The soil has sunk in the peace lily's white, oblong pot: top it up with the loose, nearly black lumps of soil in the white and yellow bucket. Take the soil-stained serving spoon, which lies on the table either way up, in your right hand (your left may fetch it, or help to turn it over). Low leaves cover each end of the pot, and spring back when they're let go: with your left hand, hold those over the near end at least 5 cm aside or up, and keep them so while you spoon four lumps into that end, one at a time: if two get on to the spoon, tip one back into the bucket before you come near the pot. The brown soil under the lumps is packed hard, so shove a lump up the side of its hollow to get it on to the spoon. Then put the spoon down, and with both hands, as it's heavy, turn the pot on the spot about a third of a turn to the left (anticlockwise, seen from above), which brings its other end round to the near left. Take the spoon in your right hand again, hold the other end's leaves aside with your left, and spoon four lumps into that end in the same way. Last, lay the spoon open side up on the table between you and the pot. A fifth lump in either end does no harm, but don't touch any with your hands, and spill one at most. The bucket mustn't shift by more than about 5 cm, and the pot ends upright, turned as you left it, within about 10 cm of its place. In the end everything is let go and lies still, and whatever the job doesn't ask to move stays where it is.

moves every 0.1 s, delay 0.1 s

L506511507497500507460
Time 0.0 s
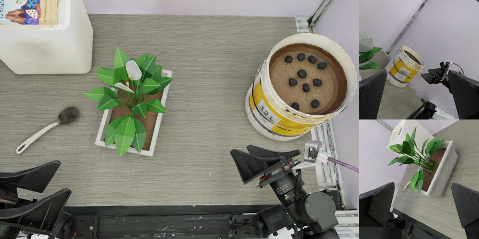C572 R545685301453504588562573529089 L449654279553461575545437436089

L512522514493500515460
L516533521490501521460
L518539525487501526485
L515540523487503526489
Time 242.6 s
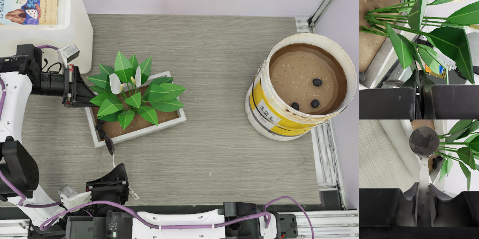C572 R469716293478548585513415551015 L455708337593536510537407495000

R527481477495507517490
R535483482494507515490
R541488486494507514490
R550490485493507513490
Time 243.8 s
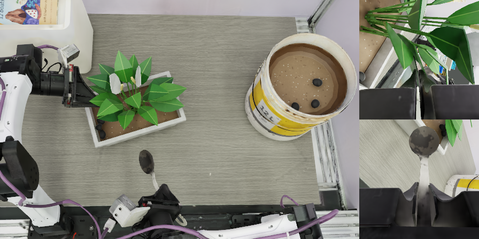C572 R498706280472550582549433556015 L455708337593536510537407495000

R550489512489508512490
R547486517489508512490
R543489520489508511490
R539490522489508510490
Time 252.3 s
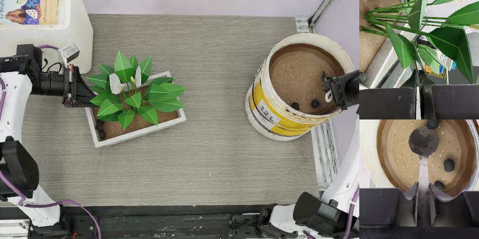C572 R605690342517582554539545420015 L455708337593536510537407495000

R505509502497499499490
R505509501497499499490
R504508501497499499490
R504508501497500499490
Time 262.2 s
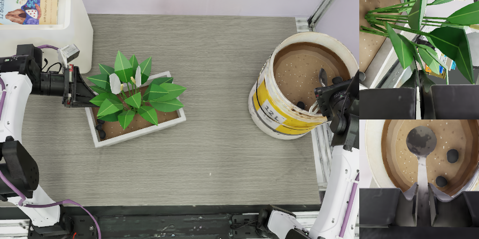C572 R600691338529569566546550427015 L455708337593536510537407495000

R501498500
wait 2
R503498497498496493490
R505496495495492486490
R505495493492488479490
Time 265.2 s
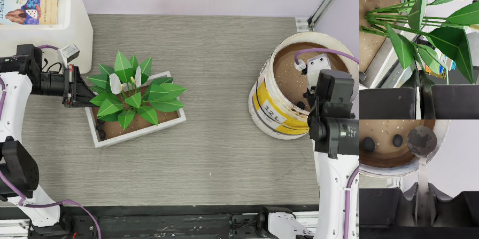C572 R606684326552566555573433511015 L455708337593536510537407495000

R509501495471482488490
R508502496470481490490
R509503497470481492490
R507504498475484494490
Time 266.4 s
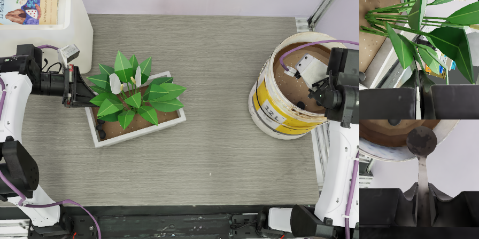C572 R611680329547578541552438558015 L455708337593536510537407495000

R500506496495499499490
R500506497495499499490
R500505498496499499490
R501505499497500499490
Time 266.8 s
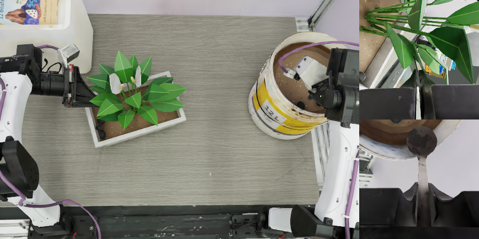C572 R611681328547579540551439560015 L455708337593536510537407495000

R501504499
R501503500
R501502500
hold
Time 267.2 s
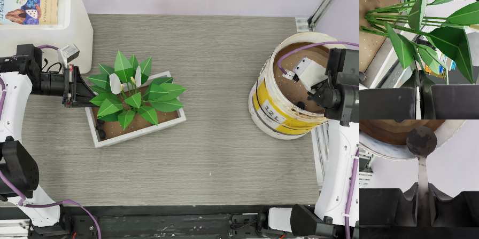C572 R611682328546580539551440562015 L455708337593536510537407495000

R502500499
R502499499
R501498500
R501498500
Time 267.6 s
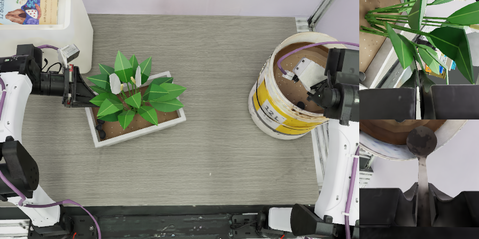C572 R611682328547580538551441562015 L455708337593536510537407495000

hold
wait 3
R500504503502500500490
R500510505503500500490
R501514504504501500490
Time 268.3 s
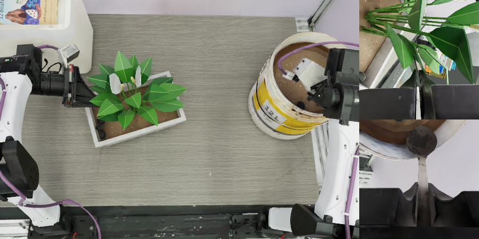C572 R612683328547580537551441563015 L455708337593536510537407495000

R502511503505502499490
R493503504511503497490
R484500504515505496490
R480502504517511499490
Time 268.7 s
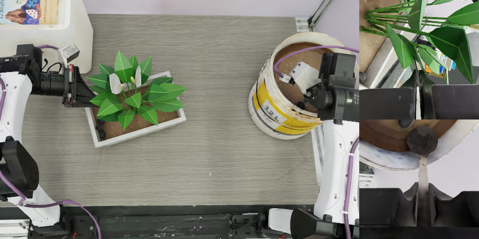C572 R612689328549579537551440561015 L455708337593536510537407495000

R478503505519516504490
R482503506520521508490
R485504506520523509490
R484504509520523511490
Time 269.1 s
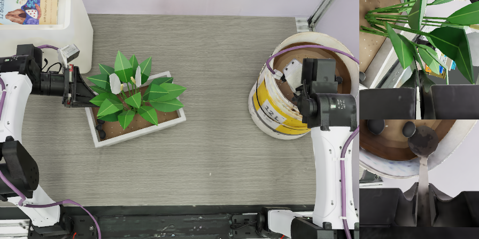C572 R606690329553574541558433547015 L455708337593536510537407495000

R483505514519522512490
R484506517519518514490
R485503519521513515490
R485502518519507514490
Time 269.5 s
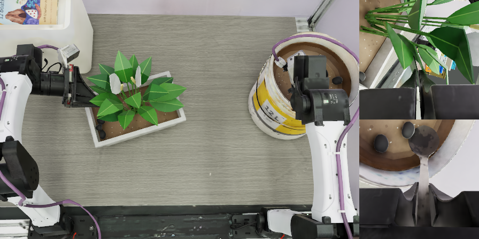C572 R603692330555573541570433525015 L455708337593536510537407495000

R485502517517504512490
R483502517512501509490
R481500519508500507490
R480495518505499506490
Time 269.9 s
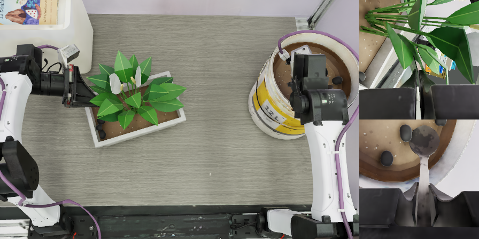C572 R601693333553572545575436513015 L455708337593536510537407495000

R482491516503498505490
R488483511504498504490
R492477504504499504490
R493481501503499504490
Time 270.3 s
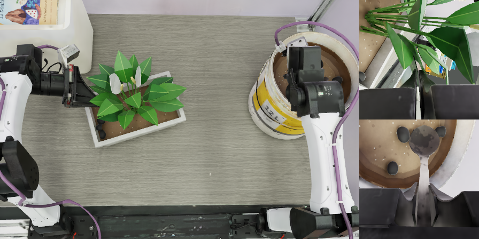C572 R598691338552571548576437512015 L455708337593536510537407495000

R493489500502499503490
R493499499500499503490
R493503499499499503490
R493503501499499503490
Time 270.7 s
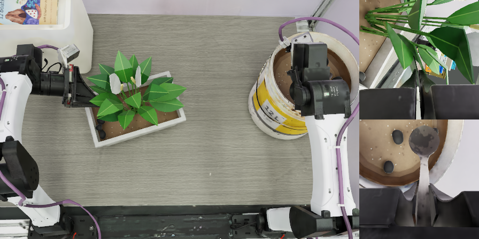C572 R598686338552570549577436510015 L455708337593536510537407495000

R493502501500498503490
R494502502500498503490
R495500502501498503490
R497499501
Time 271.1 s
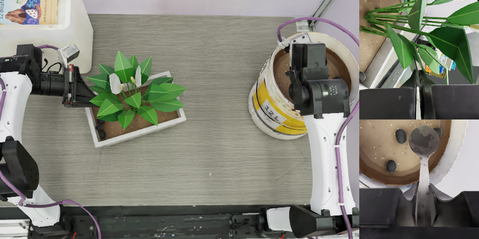C572 R597687338550571549578438511015 L455708337593536510537407495000

R498498501
R499497500
R500497500
R501498500
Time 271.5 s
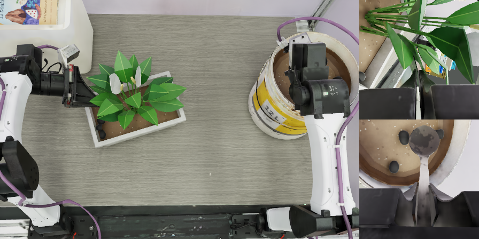C572 R597687338548572550578439512015 L455708337593536510537407495000

hold
hold
R502495501506494500490
R503491502512488501490
R507492496517482502490
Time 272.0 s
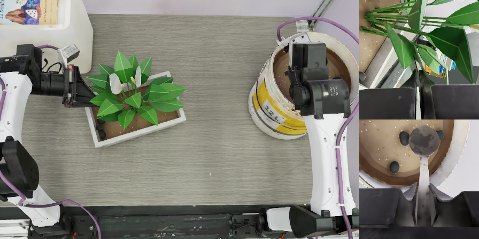C572 R596688338547572551579440513015 L455708337593536510537407495000

R510489491520479503490
R512490490521476505490
R509492494521473506490
R509500495516470508490
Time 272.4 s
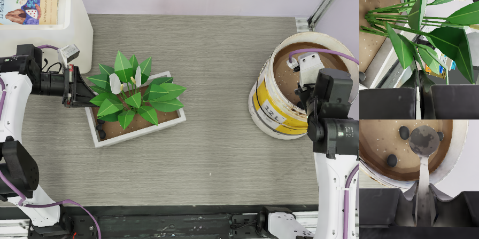C572 R600687331534565568580442515015 L455708337593536510537407495000

R509505495513467510490
R510506497505467511490
R509508499500468512490
R506507503493469512490
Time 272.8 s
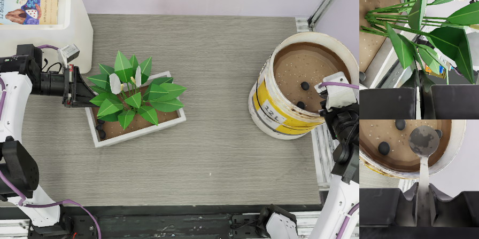C572 R609689325516562577583450523015 L455708337593536510537407495000

R504506504489471511490
R498504502492477508490
R495504501494482506490
R493503499496487505490
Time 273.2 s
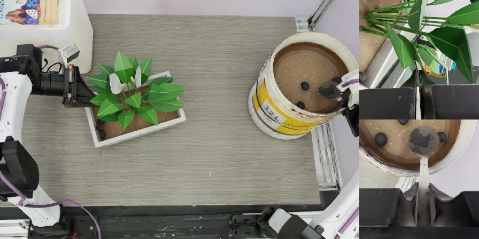C572 R615690327495569572581460544015 L455708337593536510537407495000

R498499502497490504490
R501499504498492503490
R503502504498494504490
R502502503498494504490
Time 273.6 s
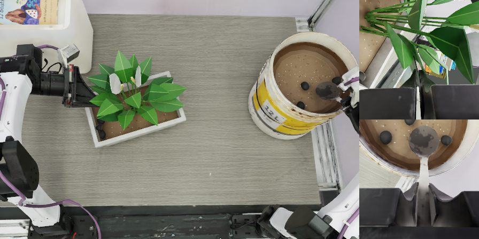C572 R616689328489572568578463551015 L455708337593536510537407495000

R503500504499495504490
R502500503499495503490
R500501502500496503490
R497502500500496503490
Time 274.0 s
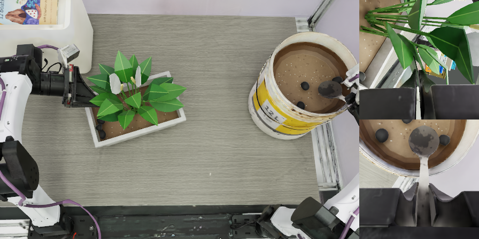C572 R618688329487574566576465554015 L455708337593536510537407495000

R496502499501497503490
R497502500501497503490
R497502500501497503490
R497502501501498503490
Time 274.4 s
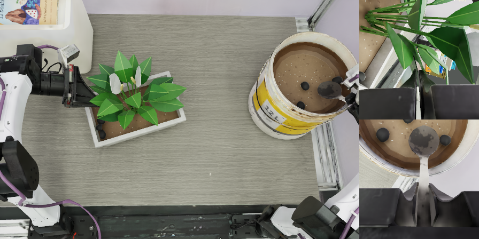C572 R618688329486574566576465555015 L455708337593536510537407495000

R498502501501498503490
R498501501
hold
hold
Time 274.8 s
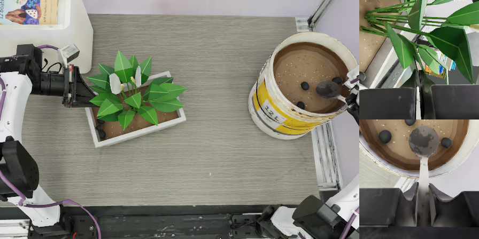C572 R617689329483573567576466556015 L455708337593536510537407495000

hold
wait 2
R500501500496502495490
R499501501493503490490
R497499502490504486490
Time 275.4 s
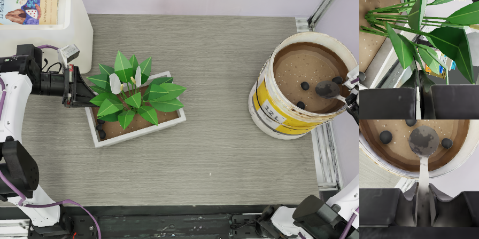C572 R617689329483573566575467556015 L455708337593536510537407495000

R495497503490504483490
R497493502491505481490
R500494500491507481490
R502492499492507481490
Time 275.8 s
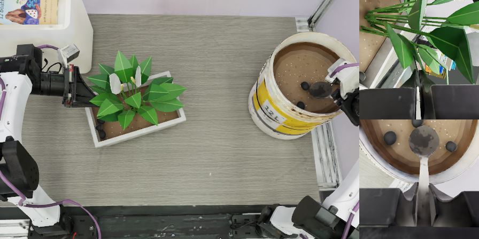C572 R612690332490580559569463562015 L455708337593536510537407495000

R502490499492507481490
R501490500493507482490
R500492502493506482490
R503497502495506487490
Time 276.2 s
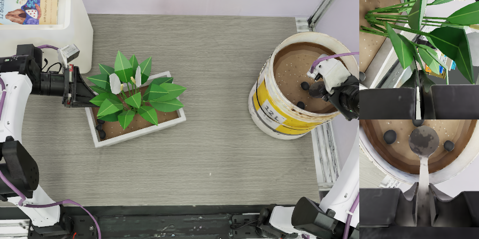C572 R609687333502585553563458565015 L455708337593536510537407495000

R506500501497506491490
R509502499499506494490
R508505499500506495490
R505505500500505496490
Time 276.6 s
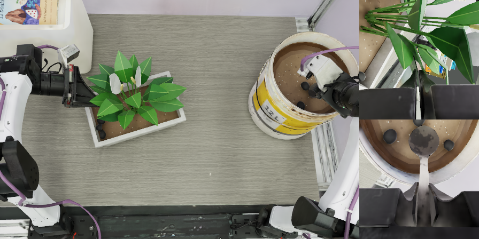C572 R608688333507586550561457566015 L455708337593536510537407495000

R504502501501505495490
R496496506502505495490
R490497509502505495490
R484497511502505496490
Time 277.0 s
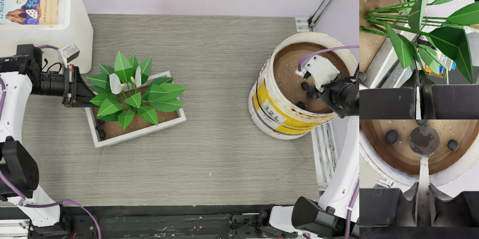C572 R607690334508587548562458567015 L455708337593536510537407495000

R484497513502505496490
R486497514502506496490
R486497516502506496490
R486498517502506496490
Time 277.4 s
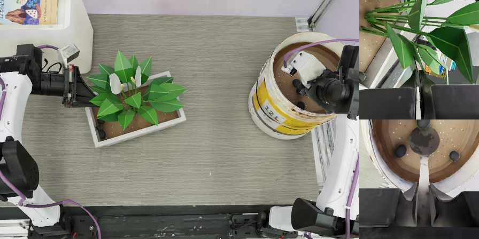C572 R600690337508587548561458567015 L455708337593536510537407495000

R485498517502506497490
R486498516502506497490
R487498514502506497490
R490498512502506497490
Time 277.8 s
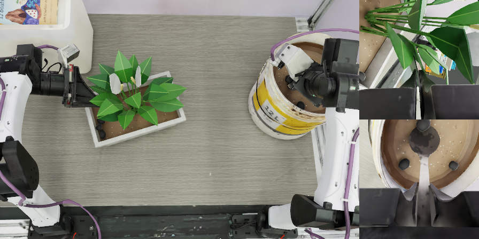C572 R594690341508587548561457567015 L455708337593536510537407495000

R493497510502505497490
R494498509502505497490
R495498509502504497490
R495498508502504497490
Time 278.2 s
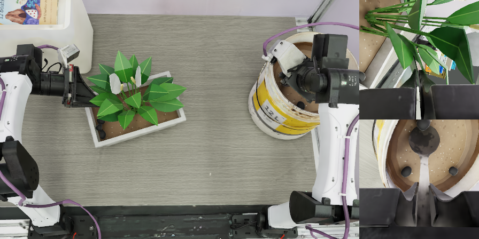C572 R590690343509587548561457566015 L455708337593536510537407495000

R495497509502503497490
R496497508502503497490
R498497507502503497490
R501497504502504497490
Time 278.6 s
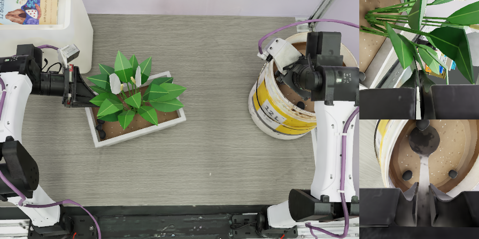C572 R588690345508587549561457566015 L455708337593536510537407495000

R502498503502504497490
R502497503502503497490
R502497504502503497490
R502498504501503497490
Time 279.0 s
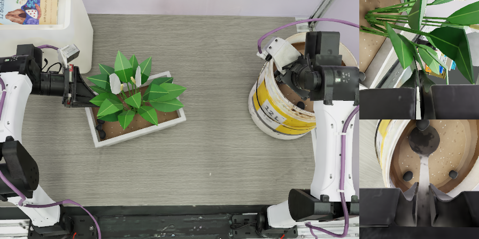C572 R587690345509587549562457566015 L455708337593536510537407495000

R503498503501503497490
R503498503501502498490
R503498501
R502498501
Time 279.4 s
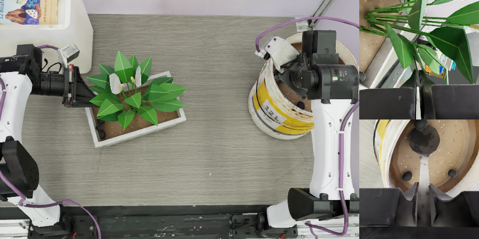C572 R587690345511587549562456565015 L455708337593536510537407495000

R502498501
R501498501
R500498501
R500498501
hold
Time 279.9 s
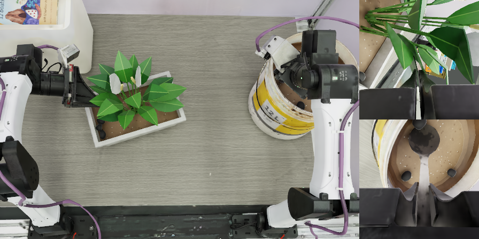C572 R588690345512587549562455564015 L455708337593536510537407495000

hold
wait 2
R502499501504496504490
R503498502508492507490
R507499499511491510490
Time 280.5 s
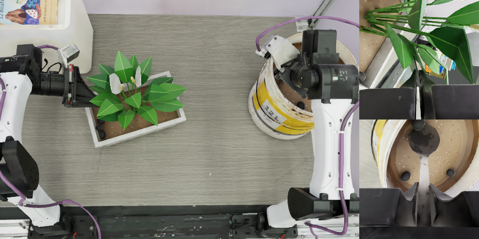C572 R588690346511586550562455564015 L455708337593536510537407495000

R509498495512490511490
R507498494513489510490
R504499497512488510490
R502503499512488510490
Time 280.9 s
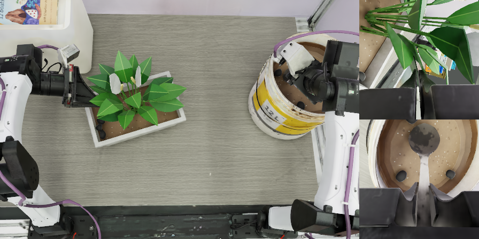C572 R594691344502582557564455562015 L455708337593536510537407495000

R501504500511488510490
R501506500512488509490
R499504500512487509490
R499504500513488509490
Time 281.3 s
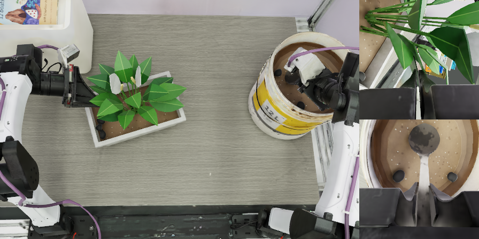C572 R598695343493577563565456562015 L455708337593536510537407495000

R499506499512489510490
R493508501510491510490
R488510501507493511490
R483507501504494508490
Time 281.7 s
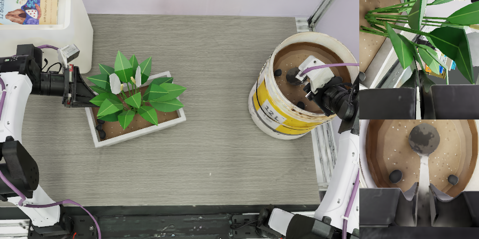C572 R601697343485571569566455561015 L455708337593536510537407495000

R482506500502495506490
R481504498501497505490
R479503498500497505490
R478502497500497505490
